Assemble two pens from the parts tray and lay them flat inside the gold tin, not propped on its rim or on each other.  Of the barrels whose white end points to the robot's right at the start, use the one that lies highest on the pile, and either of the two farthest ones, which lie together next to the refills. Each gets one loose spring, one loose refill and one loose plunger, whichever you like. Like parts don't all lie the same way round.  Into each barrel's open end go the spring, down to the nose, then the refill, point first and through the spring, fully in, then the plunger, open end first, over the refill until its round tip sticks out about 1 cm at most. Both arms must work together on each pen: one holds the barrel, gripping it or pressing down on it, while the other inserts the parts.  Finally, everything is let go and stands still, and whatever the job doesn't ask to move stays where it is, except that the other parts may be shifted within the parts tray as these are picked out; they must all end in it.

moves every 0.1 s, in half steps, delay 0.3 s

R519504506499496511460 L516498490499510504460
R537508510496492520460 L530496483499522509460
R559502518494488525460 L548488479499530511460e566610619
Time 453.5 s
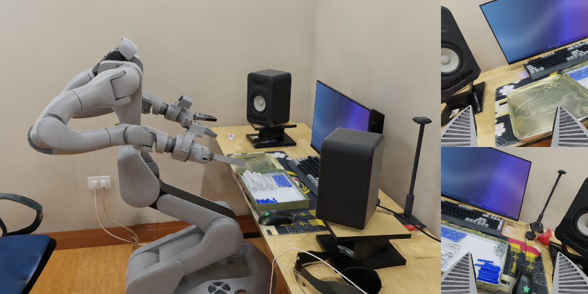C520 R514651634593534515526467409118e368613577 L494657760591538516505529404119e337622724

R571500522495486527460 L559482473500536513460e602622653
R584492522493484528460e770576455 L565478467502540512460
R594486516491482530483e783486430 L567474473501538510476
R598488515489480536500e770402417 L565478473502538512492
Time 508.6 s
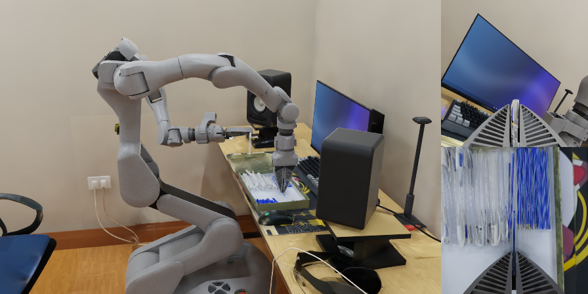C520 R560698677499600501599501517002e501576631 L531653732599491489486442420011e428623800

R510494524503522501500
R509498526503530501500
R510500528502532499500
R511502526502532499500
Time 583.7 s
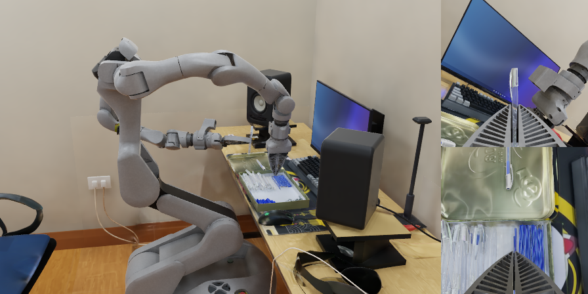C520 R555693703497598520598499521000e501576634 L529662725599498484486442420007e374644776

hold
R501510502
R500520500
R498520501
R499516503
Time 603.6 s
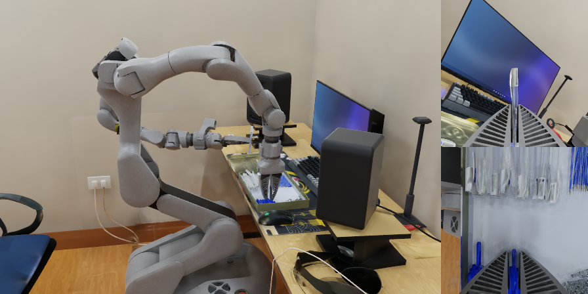C520 R544699658499600501597500525009e498565608 L529662725599498484486442420007e374644776

R502492506
R501494504
R503494503
R504494505
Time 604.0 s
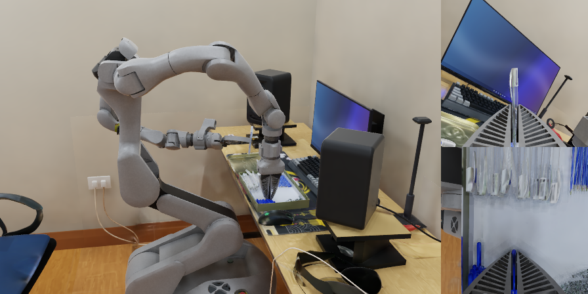C520 R544699658499600502597500525004e497565608 L529662725599498484486442420007e374644776

R504496505
R501496504
R501498504
hold
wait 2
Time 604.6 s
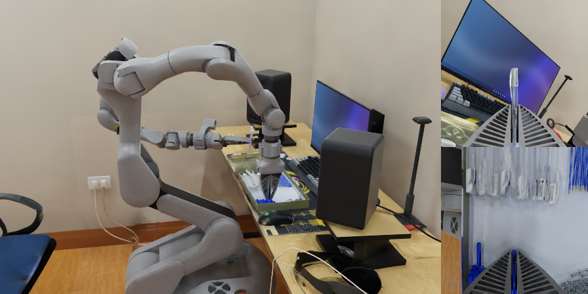C520 R544699658499600502597500524004e497565608 L529662725599498484486442420007e374644776

hold
R499494503
R498490505
R497492510
R497496510
R496500506
hold
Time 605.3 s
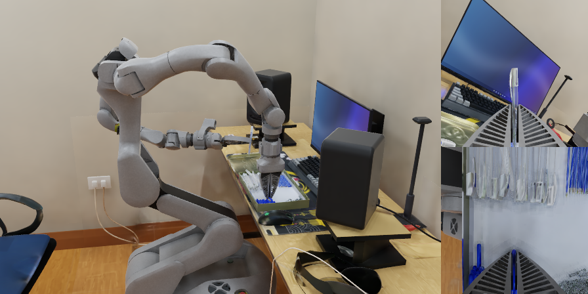C520 R544697660500600502597500524004e497564608 L529662725599498484486442420007e374644776

R498500501500498500510
R498500501500498500510
R498500501500500500507
hold
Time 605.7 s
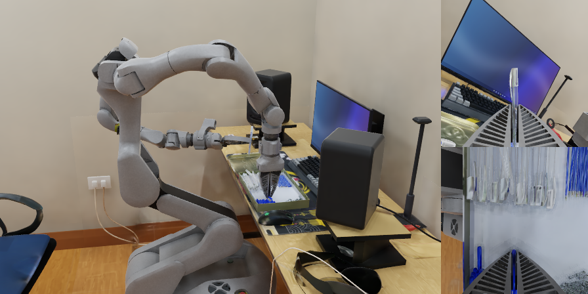C520 R544697660500600502597500524007e497564609 L529662725599498484486442420007e374644776

hold
hold
R500502500
R500504500
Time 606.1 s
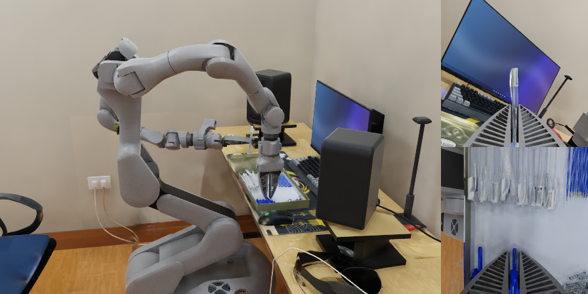C520 R544697660500600502597500524013e497564609 L529662725599498484486442420007e374644776

R500506500
R500508500
R498506501
R498504501
R498504501
R498504501
R498504501
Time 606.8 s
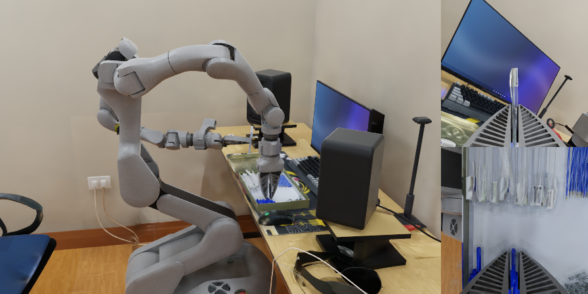C520 R544698660500600502597500524013e498564609 L529662725599498484486442420007e374644776

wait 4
R500502500
R500504500
R500506500
R500506500
R500504500
R500504500
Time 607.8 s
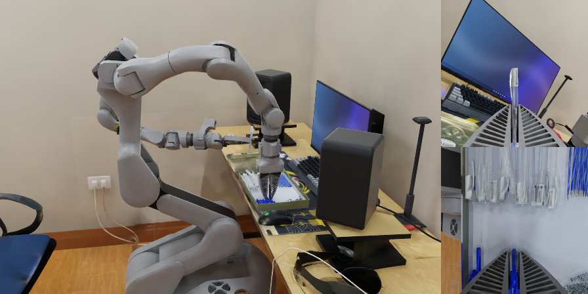C520 R544699660500600502597500524013e498565609 L529662725599498484486442420007e374644776

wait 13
R498504501500498500491
R498504501500498500491
R501498497
R501498496
R500500500
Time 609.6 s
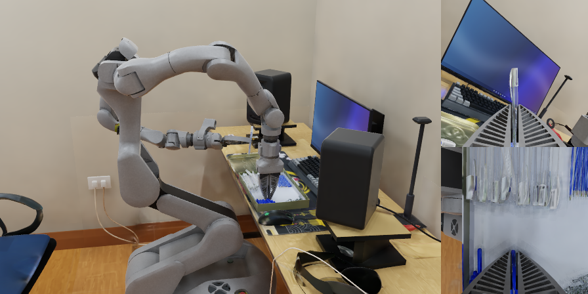C520 R543699660499600502597500524004e498565609 L529662725599498484486442420007e374644776

hold
hold
hold
hold
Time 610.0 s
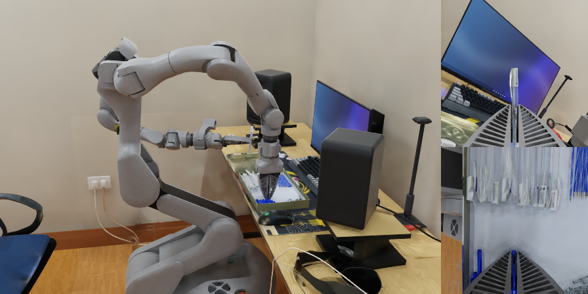C520 R543699661499600502597500524004e498565609 L529662725599498484486442420007e374644776

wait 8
R499496509
R496492518
R494480525
R495468527
R494434532504504501500
R495408534510508503500
R499398553525520504500
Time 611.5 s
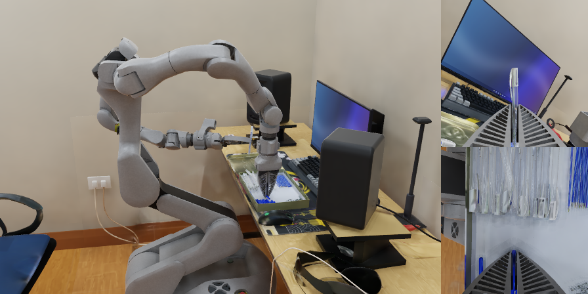C520 R542696666500600503597500524004e497563610 L529662725599498484486442420007e374644776

R496400575538530506500
R498404579544534506500
R498406579544534506500
R495406582545534508500
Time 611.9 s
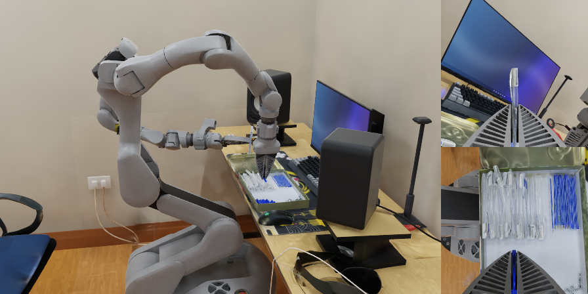C520 R540678678497598520599501512004e494557605 L529662725599498484486442420007e374644776

R495406584545534508500
R495406584545534508500
R493406585545534508500
R493406585545534508500
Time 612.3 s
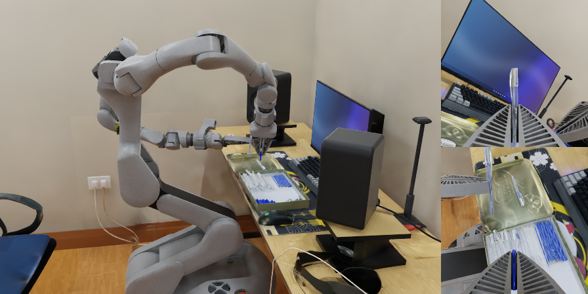C520 R538659696500586550599506488004e489557593 L529662725599498484486442420007e374644776

R491406585547534507500
R489414584547532507500
R488418582546532510500
R494452580534524507500
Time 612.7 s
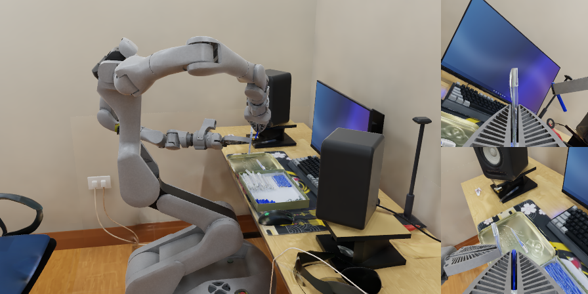C520 R537640714512566574593518468004e484562584 L529662725599498484486442420007e374644776

R497486577525516504500
R498528568512508504500
R501554559
R500550532
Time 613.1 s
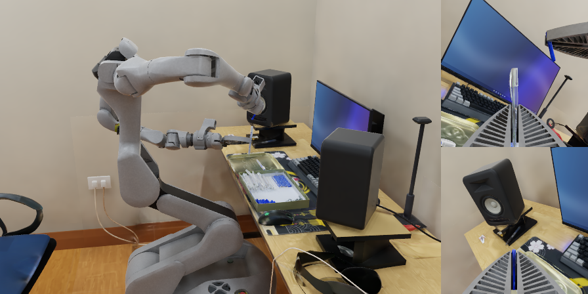C520 R537628730525546585585531458004e484570582 L529662725599498484486442420007e374644776

R497536510
R497518499
R499512498
R499506498
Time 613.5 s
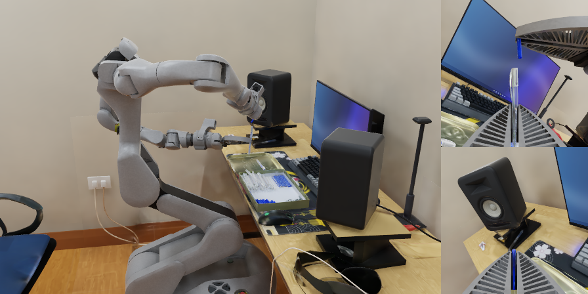C520 R537636737525545586584534458004e489574587 L529662725599498484486442420007e374644776

R499506498
R499504498
R499504498
R499504498
hold
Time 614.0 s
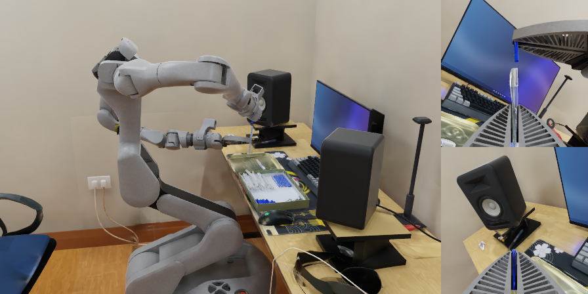C520 R537637737525545586584534458004e489575588 L529662725599498484486442420007e374644776

hold
hold
R499502498504500499500
R499504498505502496500
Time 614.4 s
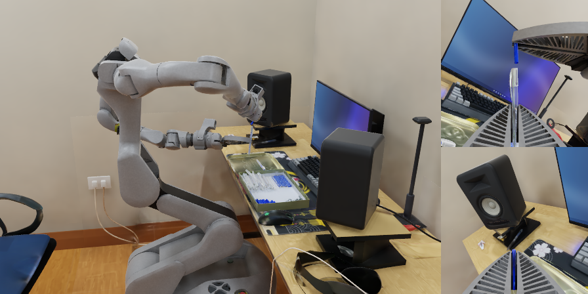C520 R537638737525545586584533458004e489575587 L529662725599498484486442420007e374644776

R499506496
R501504496
R502504495
R503504497
R503504497
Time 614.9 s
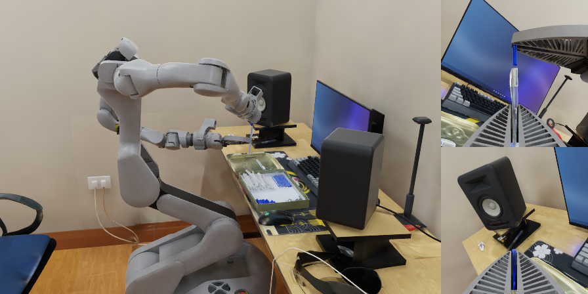C520 R537639737526543586585533458004e489576587 L529662725599498484486442420007e374644776

R503504497
R505502496
R504502494
R496502499497488484500
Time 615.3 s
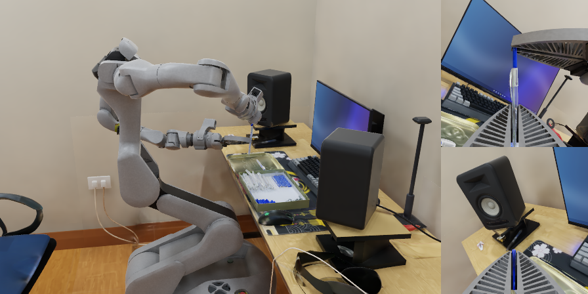C520 R537639736526543586585533458004e488577586 L529662725599498484486442420007e374644776

R488500502493476468500
R486500503492474465500
R484496503492474465500
R486498503494480470500
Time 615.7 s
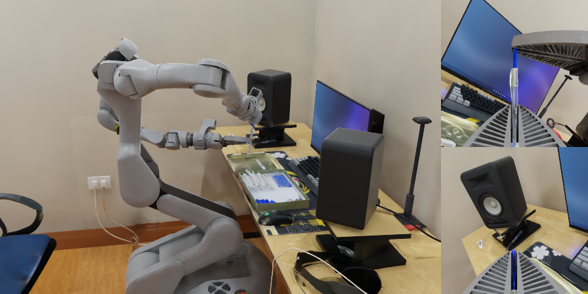C520 R536640736524542587591522464004e488577586 L529662725599498484486442420007e374644776

R488500502496484476500
R494498502499490485500
R498496501
hold
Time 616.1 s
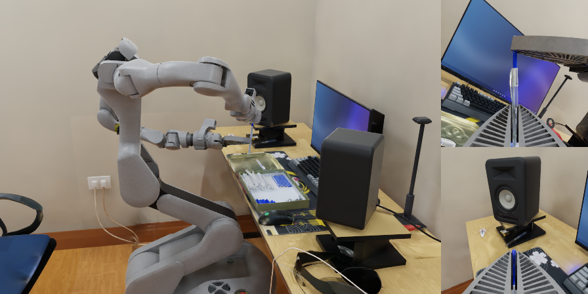C520 R533641736520542589598500478004e489575587 L529662725599498484486442420007e374644776

hold
hold
R498508494
R496518489
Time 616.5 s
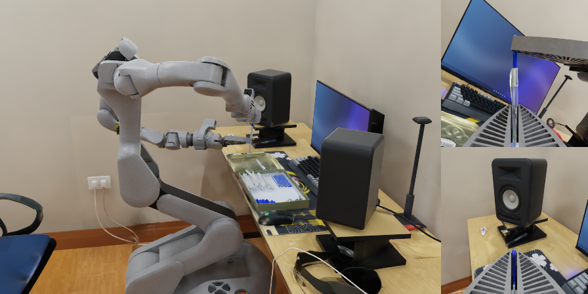C520 R533640736519541589598498480004e488576586 L529662725599498484486442420007e374644776

R495520487
R495518487
R497510492501500502512
R499504496501500502512
R500500500500500500508
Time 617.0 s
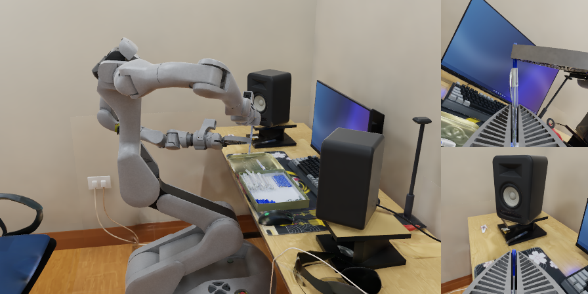C520 R532644734519541589598497480004e488577586 L529662725599498484486442420007e374644776

hold
hold
hold
R497482480
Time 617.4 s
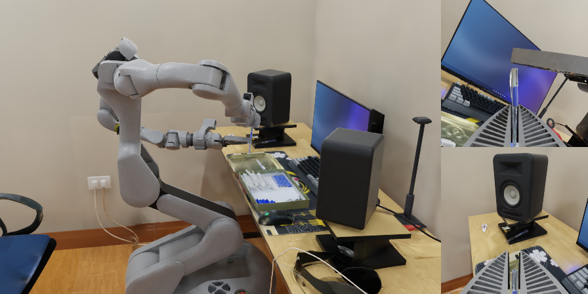C520 R532644734519541589598498480014e487577585 L529662725599498484486442420007e374644776

R493464460
R495462461
R498468471
R499484484
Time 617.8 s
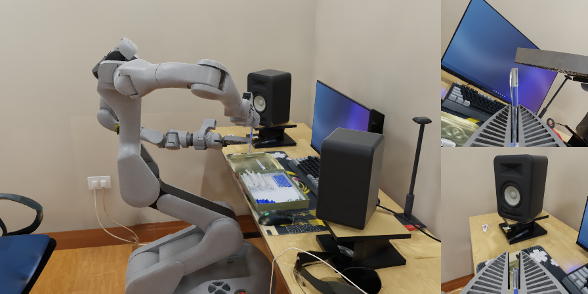C520 R531641730518541589598499480014e485576583 L529662725599498484486442420007e374644776

R502494493
hold
hold
hold
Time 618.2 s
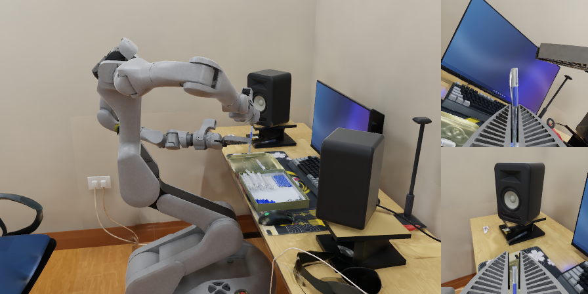C520 R531637727519541589598498480014e481574578 L529662725599498484486442420007e375644777

R495480479 L506500487508506504500
R492458458 L512502475515514507500
R498460469 L509502478513512506500
R500458468 L511504477513512506500
R492454458 L514506472516514509500
R493442454 L515502469518516511500
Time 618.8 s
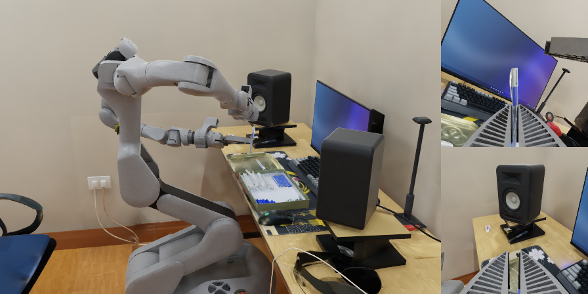C520 R529632721519541589598498480014e476572573 L531661722598502479483447417007e377642781

R494440451 L515504463520520510500
R493440449 L518506460525522510500
R498454465 L514504474520516508500
R501466478 L512504475520516510500
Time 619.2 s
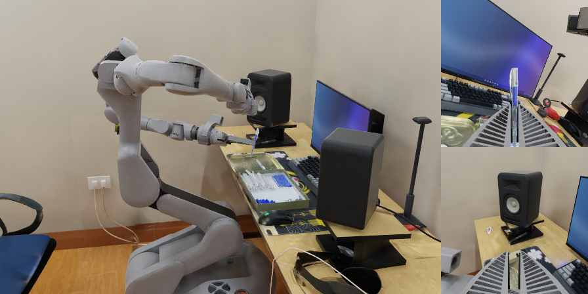C520 R527623713518542589598499481014e468572568 L534662716594511469477455414007e383639787

R498478482 L513510470525522512500e555480530
R498486488e488484496 L514510472530526513500
R499494496e496476499 L512512473528526514500
R502482506 L509514482530524513500
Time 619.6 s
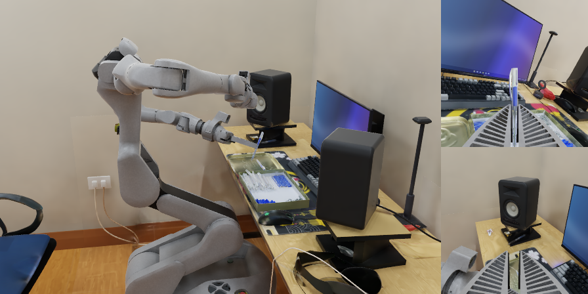C520 R526616707519541589598498480014e461572564 L537663710588524460468467411007e393634794

R502488506 L507516489529524511500
R501494502 L504518494529524511500
R501494502 L503522501530524513500
R501496502e501478502 L501520508530524513500
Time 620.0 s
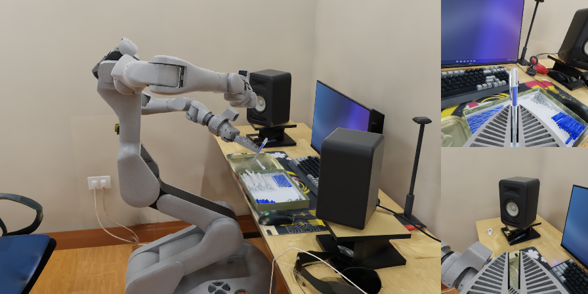C520 R526616706519542589598497480014e460570564 L539666705577541451455480413007e407628799

Re501474504 L503518514530524513500
R505492502 L503518520529524511500
L503516527529524511500
L502518535529524511500
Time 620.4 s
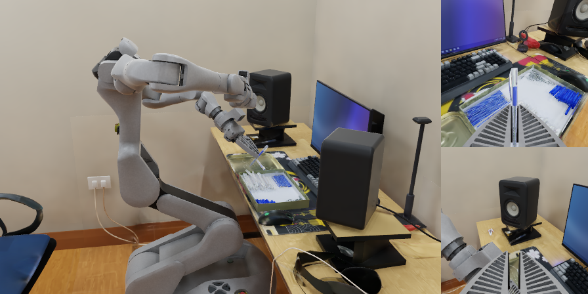C520 R526616706519541589598498480014e460569564 L538672704563558449442492419007e421621802

L501514540529522511500
L502514548529522511500
L502514548529522511500
L507508557529522511500
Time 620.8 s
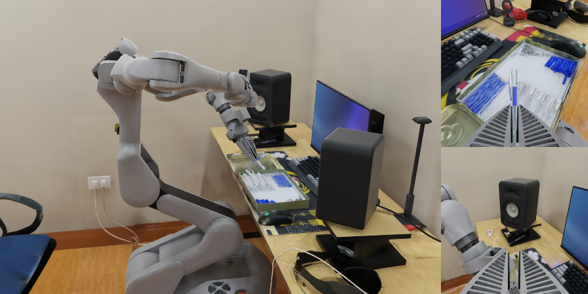C520 R526616706519541589598498480014e460567564 L536678708547574451428500431007e435612803

Re498486501 L507504557527522512500e559418494
Re499486503 L511500564527520510500e554416492
R500496500 L519492567528522507500
L518490570528522507500
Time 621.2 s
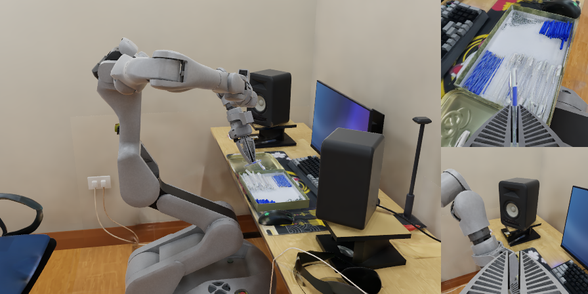C520 R526616706519542589598498480014e460567564 L533685716530587461416504445007e447600802

L517490566526522508500
L513494569527524510500
L513494569527524510500
L515498561524522509500
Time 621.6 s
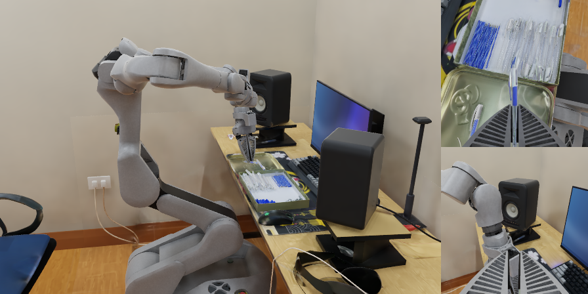C520 R526615706519541589598498480014e460566564 L533688729516595475408506461007e457586798

L513504549522520507500
L508502529515512506500
L506510513504504501500
L505522507e506490494
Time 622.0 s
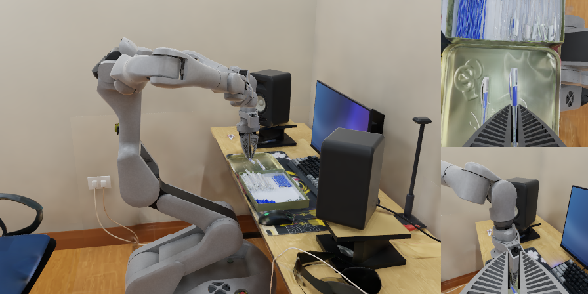C520 R526616706519542589598498480014e460565564 L533690742506599491403503477007e464579793

L501528508e506490494
L508512506
L503512503
L499516503
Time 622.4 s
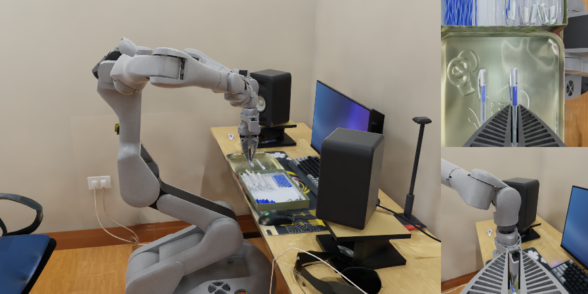C520 R526616706519541589598498480014e460565564 L533694743505600493402503479007e466577791

L499512503
L498510501e506492494
L498510501e506492494
L507504502
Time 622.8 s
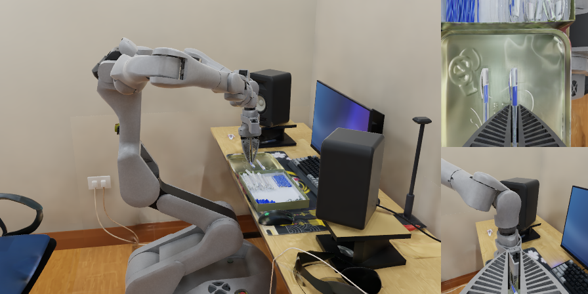C520 R526616706519541589598498480014e460565564 L534696744505600493402504479007e467577790

L503508501
L498510501
L498506501
hold
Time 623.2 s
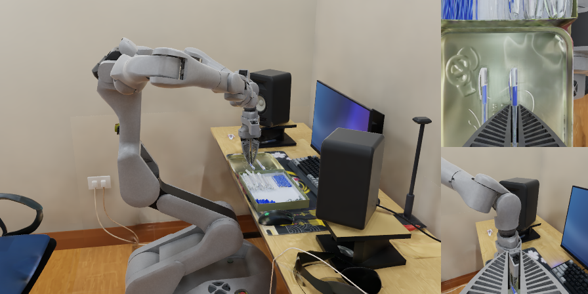C520 R526616706519541589598498480014e460565564 L534698744506600493402504479007e467576790

hold
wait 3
L498502501501500502516
L500502500500500500516
L499498498500500500511
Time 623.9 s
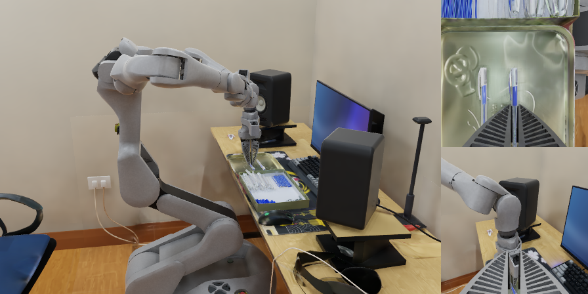C520 R526616706519541589598498480014e460565564 L534698744505600493402504479007e467577790

L500494500
L500466500
L500440500
L494412513
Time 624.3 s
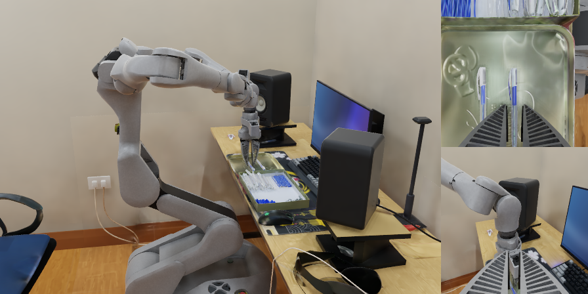C520 R526616706519541589598498480014e460565564 L534699744505600493402504479021e467576790

L487398524
L482406534
L479420537e459440523
L485446531e470450512
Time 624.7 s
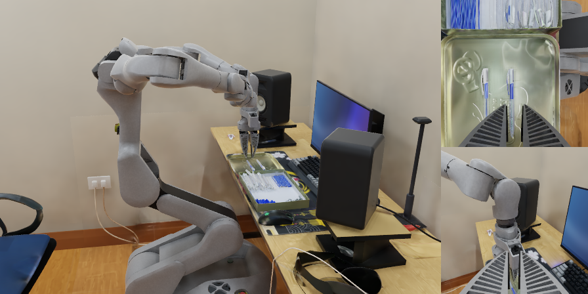C520 R526616706519541589598498480014e460565564 L531683745504600493402503480021e464569792

L501454516
L503476508
L499492503
hold
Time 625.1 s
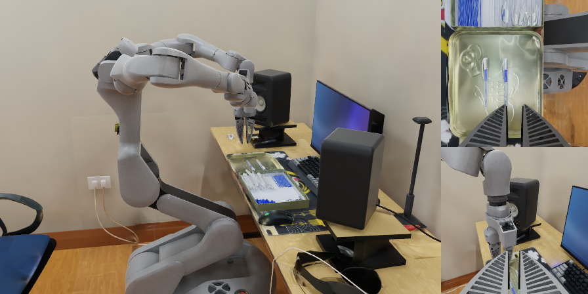C520 R526616706519541589598498480014e460565564 L528672750505600493402503479021e458561796

hold
hold
hold
hold
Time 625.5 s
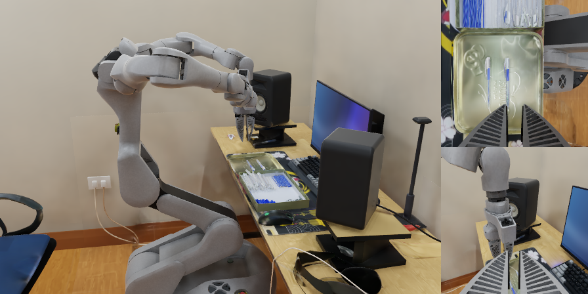C520 R526616706519541589598498480014e460565564 L528671750505600493402504479021e457559796

hold
hold
hold
hold
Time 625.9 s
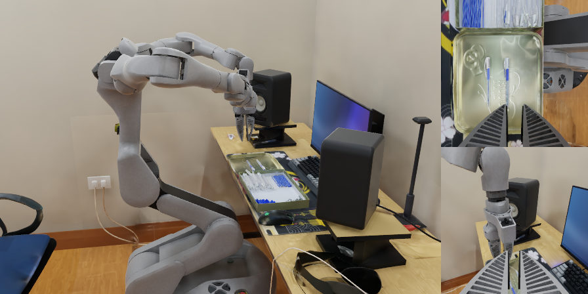C520 R526616706519541589598498480014e460565564 L528671750505600493402503479021e457559796

hold
hold
hold
hold
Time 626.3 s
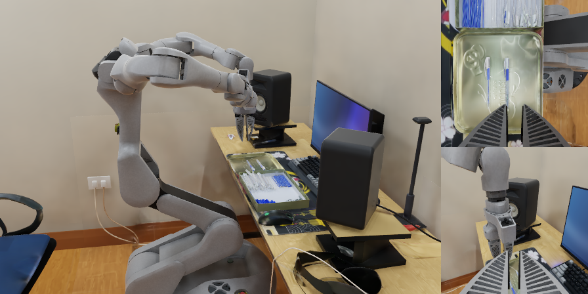C520 R526616706519541589598498480014e460565564 L528671750505600493402503479021e457559796

hold
hold
hold
hold
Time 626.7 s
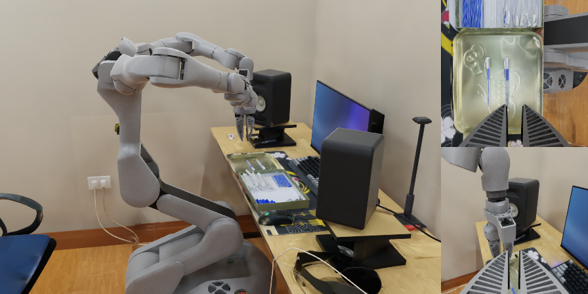C520 R526616706519541589598498480014e460565564 L528671750505600493402503479021e457559796

done
